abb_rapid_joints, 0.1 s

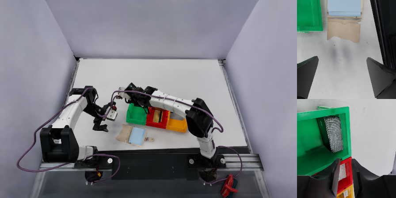R joints 55 117 97 -39 23 -30, 337 45 133, 59 18 -79, 80 -23 55, 20. L joints -1 77 57 -80 41 107, 179 217 136, -15 -65 -74, -97 23 -1, 90. Camera -169 17 957, 52 -1 -86, 0 -100 1
T_ROB_R: MoveAbsJ [55.4,116.8,97.0,-39.4,23.1,-30.4], vmax, fine, tool0;
T_ROB_R: g_MoveTo 20.1;
T_ROB_L: MoveAbsJ [-0.7,77.1,56.6,-80.2,41.4,106.5], vmax, fine, tool0;
T_ROB_L: g_MoveTo 89.8;

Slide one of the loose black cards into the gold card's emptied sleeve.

T_ROB_R: MoveAbsJ [56.2,118.4,94.0,-33.1,22.1,-34.5], vmax, fine, tool0;
T_ROB_L: g_MoveTo 89.4;
